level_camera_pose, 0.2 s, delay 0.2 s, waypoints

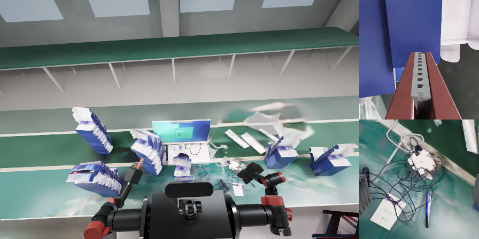R 423 1031 423, 0 81 59, 80 -35 49, 70. L -291 967 465, 38 -23 89, -9 -97 -22, 0. Camera 1356, -2 75 66, 100 3 0
R606758356500581559580465549070 L427742366538477589491403478000

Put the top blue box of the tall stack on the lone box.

L422743369539480590492402481000
